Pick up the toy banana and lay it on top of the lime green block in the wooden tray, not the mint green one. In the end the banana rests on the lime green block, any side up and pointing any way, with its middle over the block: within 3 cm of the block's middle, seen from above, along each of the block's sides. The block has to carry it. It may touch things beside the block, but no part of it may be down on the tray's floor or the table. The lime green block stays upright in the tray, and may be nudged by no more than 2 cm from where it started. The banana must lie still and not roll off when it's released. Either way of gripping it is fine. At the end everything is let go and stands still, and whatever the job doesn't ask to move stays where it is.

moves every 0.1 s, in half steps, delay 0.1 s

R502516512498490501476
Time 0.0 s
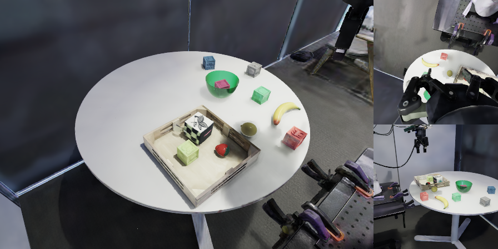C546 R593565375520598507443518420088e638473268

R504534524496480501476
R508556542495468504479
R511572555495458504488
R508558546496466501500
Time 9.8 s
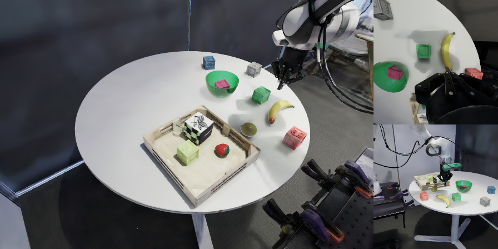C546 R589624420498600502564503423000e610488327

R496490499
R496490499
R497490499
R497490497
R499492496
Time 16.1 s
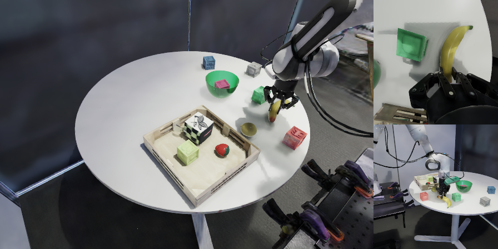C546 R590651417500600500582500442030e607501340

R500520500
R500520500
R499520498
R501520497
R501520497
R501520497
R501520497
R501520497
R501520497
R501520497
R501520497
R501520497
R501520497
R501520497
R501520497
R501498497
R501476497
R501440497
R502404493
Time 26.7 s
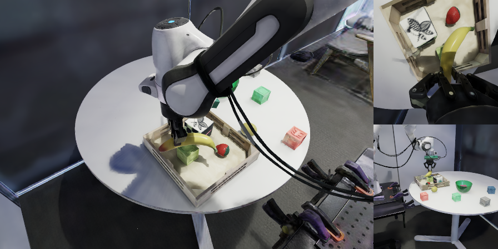C546 R490630358501600499533499406030e576498311

R487532511
R487526511
R487522511
R487518511
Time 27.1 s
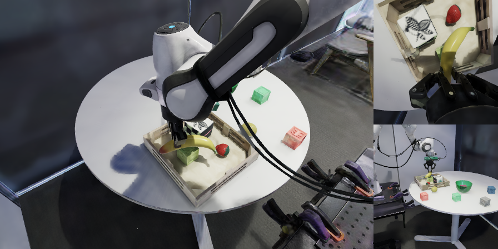C546 R490633358501600499533499406030e575499312

R487516511
R487516511
R489514510
R489510510
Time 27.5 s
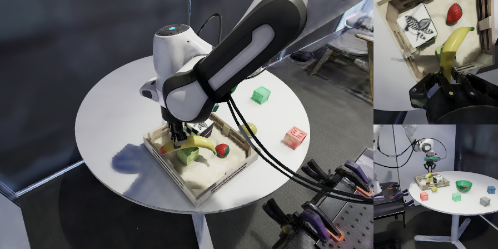C546 R490634358500600500533500406030e575499312

R491506510
R494502506
R498498505
hold
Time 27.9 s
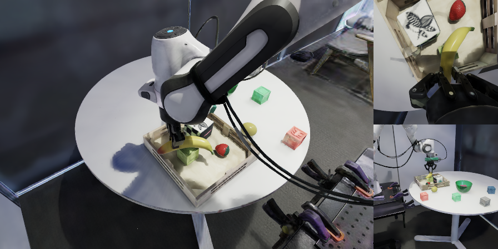C546 R488635359500600500533500406030e574501313

R504496499
R504498499
R505498496
R505498496
R505498496
R505498496
R505498496
R505498496
R505498496499500498538
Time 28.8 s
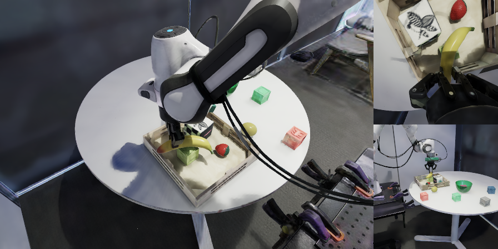C546 R488635360500600500533500406030e573501313

R505498496499500498538
R503498497500500500538
R503498497500500500530
R501498497500500500521
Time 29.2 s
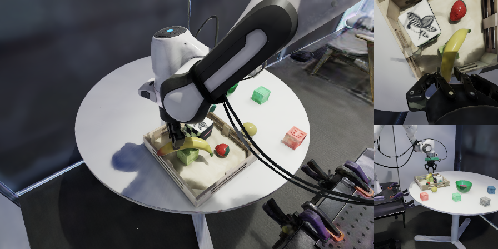C546 R488635360500600500533500406050e573501313

R503498497500500500513
R501498497
R503498497
R501498497
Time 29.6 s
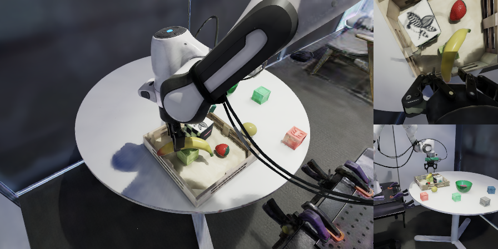C546 R488635360500600500533500406068e574501313

R502498499
R502496499
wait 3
R500476500
R500452500
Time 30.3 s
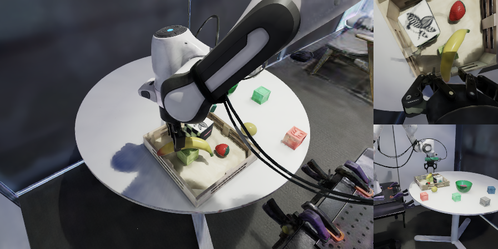C546 R488634359500600500533500406068e574500313

R500416500
R502388499
R502378499
R503380497
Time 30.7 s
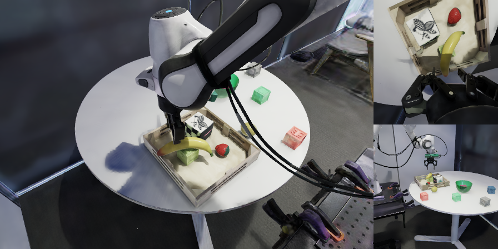C546 R488623360500600500533500406068e577496311

R503420497
R501460496
R501492496
R499510496
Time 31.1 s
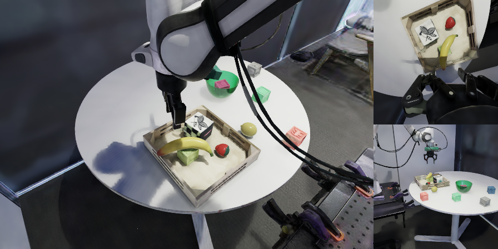C546 R489609360500600501533501406068e583490308

R497512499
R494508500
R492506501
R492506501
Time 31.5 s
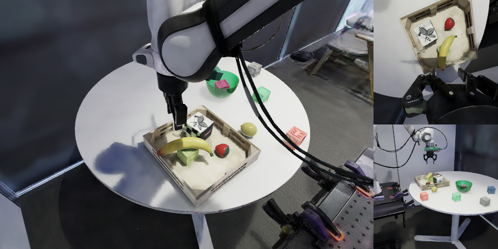C546 R489610359501600500533500406068e583490308

R492506501
R492506503
R492504503
R491502503
R491500503
R491498503
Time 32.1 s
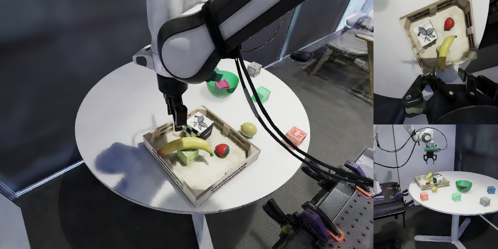C546 R489611359501600500533500406068e583490308

R492500503
R494500502
hold
hold
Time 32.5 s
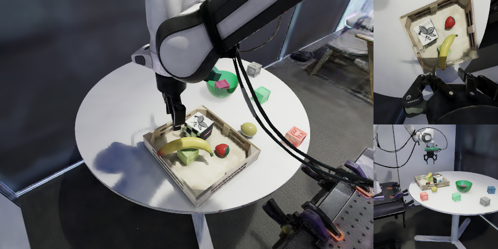C546 R489611359500600500533500406068e582491308

hold
hold
hold
hold
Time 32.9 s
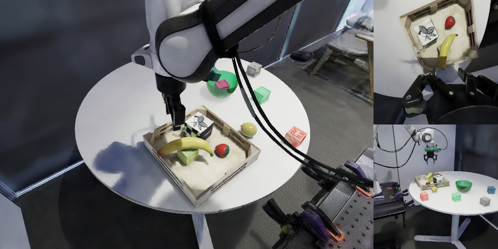C546 R488611359500600500533500406068e582491308

hold
hold
hold
hold
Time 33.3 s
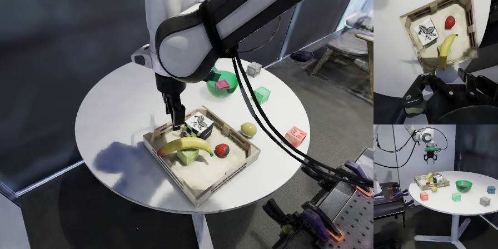C546 R488611359500600500533500406068e582491308

hold
hold
hold
hold
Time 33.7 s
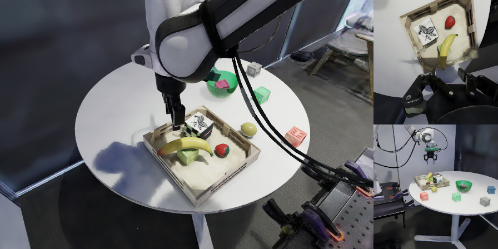C546 R488611359500600500533500406068e582491308

done
